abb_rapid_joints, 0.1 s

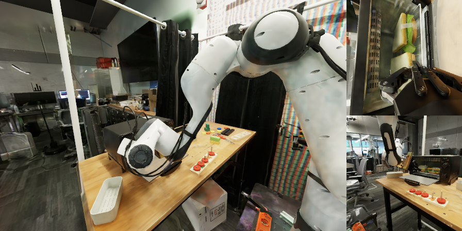R joints 2 24 28 -120 -108 125 31, 664 191 82, 82 -40 -42, -47 -3 -88, 0. Camera 91 458 421, 72 -65 -24, -68 -73 -4
MoveAbsJ [1.9,24.2,27.5,-119.8,-107.6,124.7,31.3], vmax, fine, tool0;
g_MoveTo 0.0;

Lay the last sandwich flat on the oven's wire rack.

MoveAbsJ [1.9,23.5,27.6,-120.5,-107.4,124.7,31.6], vmax, fine, tool0;
